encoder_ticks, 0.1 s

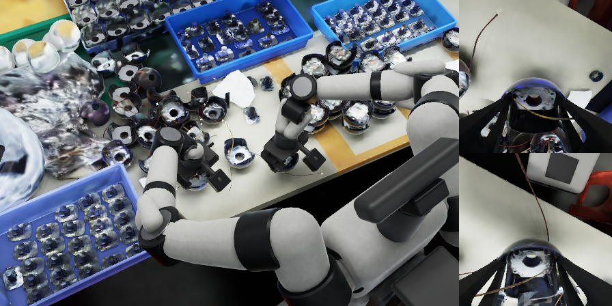R joints -41 45 -59 -96 -68 -58 -52, 371 -144 47, -1 1 -100, -24 97 1, 71. L joints -48 24 -61 -71 -51 -39 -64, 464 71 50, 1 -1 -100, -18 98 -1, 71. Camera -141 409 1282, 42 -31 -85, -59 -80 0
1583,2562,1379,952,1273,1389,1452,71,1503,2318,1359,1239,1468,1600,1325,71

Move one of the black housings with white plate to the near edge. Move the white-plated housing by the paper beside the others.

1584,2586,1366,931,1329,1458,1410,61,1503,2388,1296,1106,1512,1703,1302,61
